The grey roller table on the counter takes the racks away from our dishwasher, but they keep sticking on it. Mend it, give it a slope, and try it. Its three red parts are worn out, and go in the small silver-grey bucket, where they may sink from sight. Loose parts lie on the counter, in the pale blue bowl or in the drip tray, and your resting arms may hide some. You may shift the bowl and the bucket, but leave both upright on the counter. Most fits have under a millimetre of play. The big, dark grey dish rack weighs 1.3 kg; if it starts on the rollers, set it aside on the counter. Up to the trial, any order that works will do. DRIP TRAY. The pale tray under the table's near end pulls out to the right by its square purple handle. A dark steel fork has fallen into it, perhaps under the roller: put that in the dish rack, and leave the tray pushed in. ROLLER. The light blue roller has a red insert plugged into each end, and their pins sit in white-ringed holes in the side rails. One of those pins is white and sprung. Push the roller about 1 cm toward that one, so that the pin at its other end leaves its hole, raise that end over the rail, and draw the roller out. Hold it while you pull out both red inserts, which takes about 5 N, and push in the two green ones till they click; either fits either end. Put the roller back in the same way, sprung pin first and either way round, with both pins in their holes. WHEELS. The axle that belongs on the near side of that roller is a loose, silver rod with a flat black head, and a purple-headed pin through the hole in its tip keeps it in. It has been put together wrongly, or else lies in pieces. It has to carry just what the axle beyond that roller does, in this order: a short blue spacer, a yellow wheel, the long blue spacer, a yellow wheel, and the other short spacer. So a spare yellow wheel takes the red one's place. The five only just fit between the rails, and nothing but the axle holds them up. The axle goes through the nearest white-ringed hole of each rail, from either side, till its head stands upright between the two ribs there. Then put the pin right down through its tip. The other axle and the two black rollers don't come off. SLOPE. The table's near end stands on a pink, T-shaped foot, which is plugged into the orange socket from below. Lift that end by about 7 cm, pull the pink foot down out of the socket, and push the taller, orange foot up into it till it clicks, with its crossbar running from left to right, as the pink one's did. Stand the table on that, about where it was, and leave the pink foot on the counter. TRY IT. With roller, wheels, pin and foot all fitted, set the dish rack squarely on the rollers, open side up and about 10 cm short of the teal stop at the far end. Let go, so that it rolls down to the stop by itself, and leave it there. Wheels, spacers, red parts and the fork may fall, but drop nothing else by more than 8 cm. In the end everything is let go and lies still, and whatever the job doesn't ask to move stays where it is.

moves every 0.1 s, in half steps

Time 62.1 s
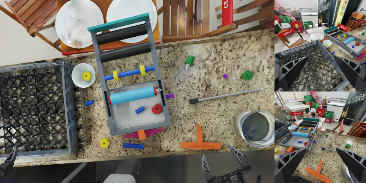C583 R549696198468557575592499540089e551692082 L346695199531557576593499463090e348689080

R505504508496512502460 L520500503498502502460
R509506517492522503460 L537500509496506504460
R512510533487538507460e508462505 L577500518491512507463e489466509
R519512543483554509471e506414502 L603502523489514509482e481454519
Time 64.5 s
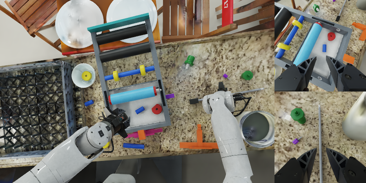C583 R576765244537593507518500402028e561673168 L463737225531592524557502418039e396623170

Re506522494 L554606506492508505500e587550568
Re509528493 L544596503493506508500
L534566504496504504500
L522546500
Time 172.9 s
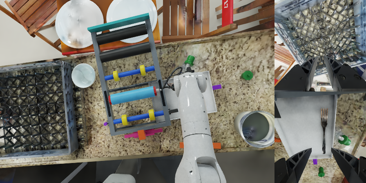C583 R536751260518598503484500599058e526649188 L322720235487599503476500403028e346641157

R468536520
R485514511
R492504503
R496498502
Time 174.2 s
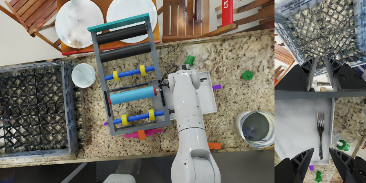C583 R533756262518598504482500598037e524653191 L322720235487599503476500403028e346641157

R500546496500496500478
R500550496
R502538496
R502526498
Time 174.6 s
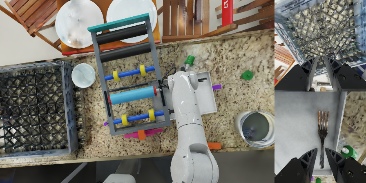C583 R533765261518598504480500598024e524657193 L322720235487599503476500403028e346641157

R502510502
hold
hold
hold
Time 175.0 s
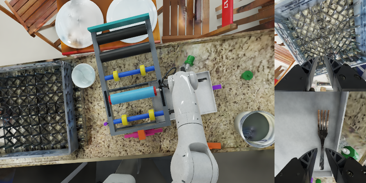C583 R533766261518598504481500598024e524658194 L322720235487599503476500403028e346641157

R502500502500500500476
R502502502500500500476
R502502500500500500488
R500502500498500500488
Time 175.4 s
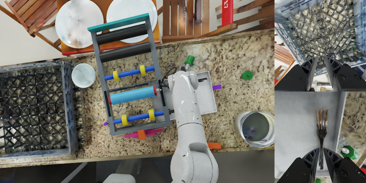C583 R534766262518598504481500598013e524658194 L322720235487599503476500403028e346641157

R500502500498500500488
hold
hold
hold
R500490500
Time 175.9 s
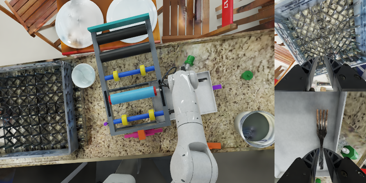C583 R534766262518598503481500598013e524657194 L322720235487599503476500403028e346641157

R500476500
R500436500
R502406502
R486390499502500502490
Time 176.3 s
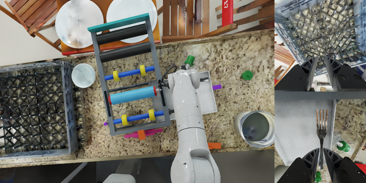C583 R533753261518598503481501598013e523651190 L322720235487599503476500403028e346641157

R469390490502500504490
R426416477501500510490
R390444466499502514490
R377460457497500516490
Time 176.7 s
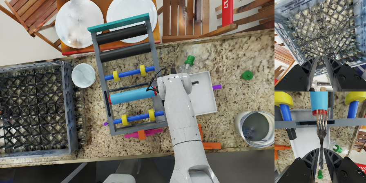C583 R519739257511599502482500598013e522642184 L322720235487599503476500403028e346641157

R379458459499500516490
R381462459497500516490
R379466459497500516490e469470482
R377474459499500516490e467474484
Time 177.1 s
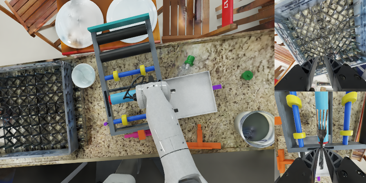C583 R490731247497600500483499599013e517635180 L322720235487599503476500403028e346641157

R379478459499500516490
R377486457497500516490
R375490457497500516490
R375494455499500516490
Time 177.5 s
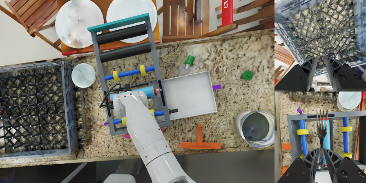C583 R464729239484599499485499599013e512633179 L322720235487599503476500403028e346641157

R377496457499500516490
R375498455497500518490
R375500455497500518490
R377500453497500516490e452500505
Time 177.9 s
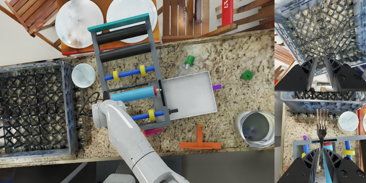C583 R438729230471596497487499599013e506633181 L322720235487599503476500403028e346641157

R375500453497500516490e446500504
R377500455497500516490
R377498457497500516490
R375498457497500516490
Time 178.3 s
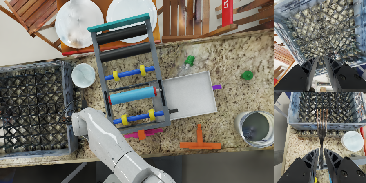C583 R412729221460591496488499599013e496635183 L322720235487599503476500403028e346641157

R373498455499500516490
R375498455499500516490
R375498453497500518490
R375498455497500518490
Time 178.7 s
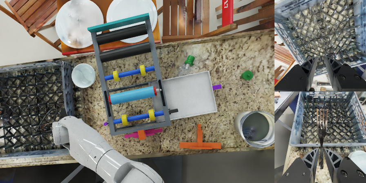C583 R387729212449586495490500599013e484640185 L322720235487599503476500403028e346641157

R375498455497500518490e432530501
R373498455497500518490
R375500455499500516490
R410520467499500512490
